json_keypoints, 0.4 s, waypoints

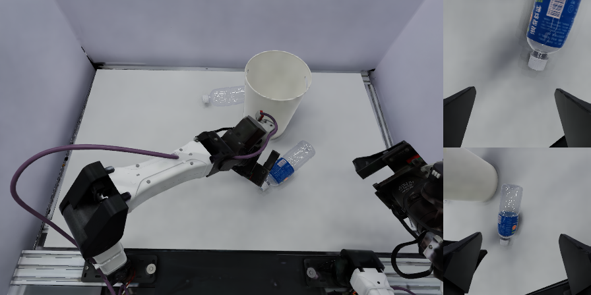R 190 -308 271, 80 -15 -58, -48 -74 -48, 93. L 272 -51 109, 34 -45 -82, -62 -77 17, 93. Camera -27 29 799, 47 0 -88, 2 -100 1
{"right": {"points": [94.1, -290.1, 340.8, 217.3, -266.1, 297.7, 162.6, -349.3, 243.8]}, "left": {"points": [230.2, 3.3, 207.6, 236.7, -94.6, 118.4, 306.4, -7.9, 99.7]}}

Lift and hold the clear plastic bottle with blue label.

{"left": {"points": [242.4, -48.9, 190.3, 245.2, -150.5, 105.2, 328.4, -75.4, 92.9]}}
